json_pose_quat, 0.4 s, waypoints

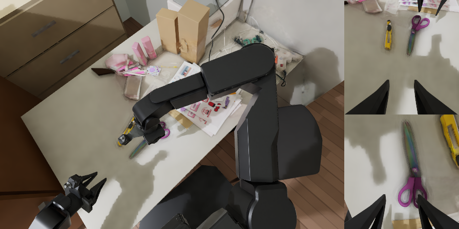R 478 -100 85, -5 15 -99, 100 -7 -6, 48. L 469 129 97, 30 -73 -61, -93 -37 0, 38. Base. Camera 260 -96 722, 34 -17 -92, -62 -78 -9
{"right": {"position": [0.478, -0.100, 0.085], "rotation": [0.073, -0.732, -0.676, -0.032], "gripper": 0.048}, "left": {"position": [0.469, 0.129, 0.097], "rotation": [0.245, 0.744, -0.503, 0.364], "gripper": 0.038}, "base": [0.000, 0.000, 0.000]}

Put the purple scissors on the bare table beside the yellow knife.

{"right": {"position": [0.458, -0.106, 0.114], "rotation": [0.071, -0.732, -0.677, -0.040], "gripper": 0.050}, "left": {"position": [0.469, 0.129, 0.096], "rotation": [0.247, 0.747, -0.502, 0.359]}, "base": [0.000, 0.000, -0.002]}
